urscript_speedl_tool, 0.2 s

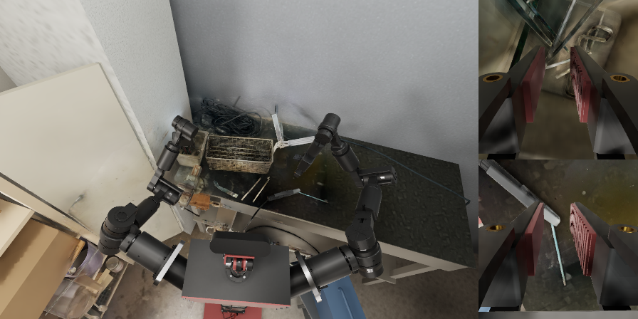R 317 1102 605, -3 99 13, 55 -9 83, 23. L -262 1222 804, -4 97 23, 99 1 13, 22. Camera 1314, 2 85 52, 100 -2 0

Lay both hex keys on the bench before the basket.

speedl(in_tool([0.000, 0.000, 0.000, 0.00, 0.00, 0.00]), a=5) # right
rq_move(185) # right
speedl(in_tool([0.026, -0.019, 0.016, 0.22, 0.29, -0.65]), a=5) # left
rq_move(186) # left
